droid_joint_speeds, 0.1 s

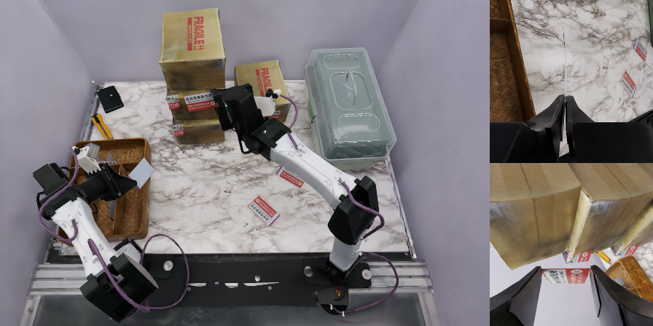R joints 47 104 99 -21 26 96, 410 71 308, 87 30 -39, -34 -21 -92, 52. L joints 45 53 46 -57 57 18, 205 323 177, 75 -42 -50, -6 -81 59, 0. Camera -133 -19 982, 46 1 -89, 4 -100 1

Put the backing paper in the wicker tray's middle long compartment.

[0.12, 0.25, -0.26, 1.24, 0.58, -0.26, 0.44, 0.42, -0.05, 0.12, -0.11, -0.29, 0.30, 1.00]
